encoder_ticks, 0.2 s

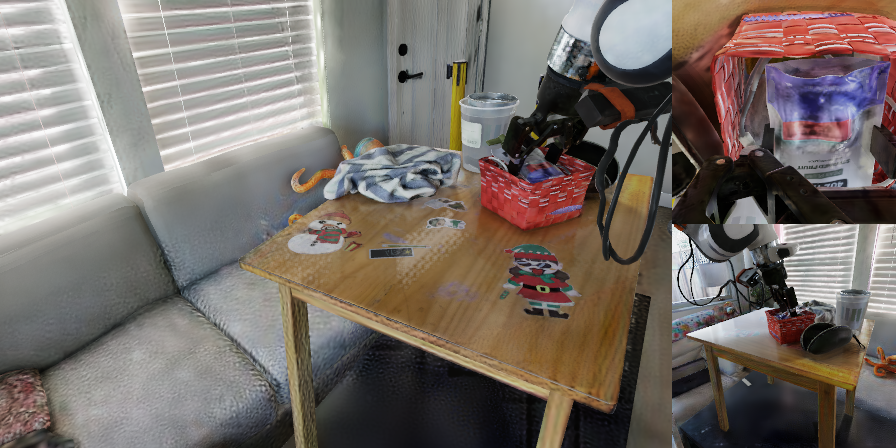R joints -17 -24 13 -151 1 149 13, 478 -43 80, 32 -10 -94, 29 96 0, 70. Camera 140 595 348, 72 -51 -47, -61 -79 -7
1858,1778,2196,329,2059,3738,2199,70

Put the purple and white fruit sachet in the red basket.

1857,1770,2197,321,2057,3740,2202,31
